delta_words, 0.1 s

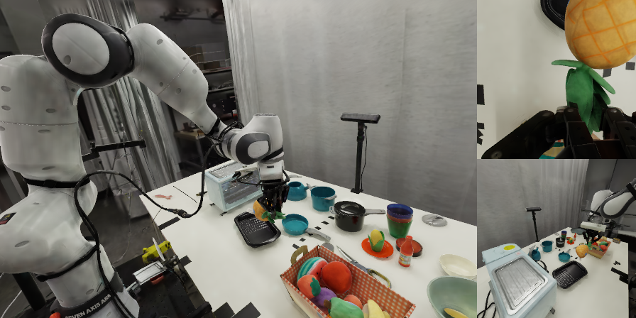R 61 439 632, -1 100 0, 79 1 62, 22. Camera 636, -5 33 94, 99 16 0

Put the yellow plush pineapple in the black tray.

R left 22 down 11 away 34 cw 4 close 22
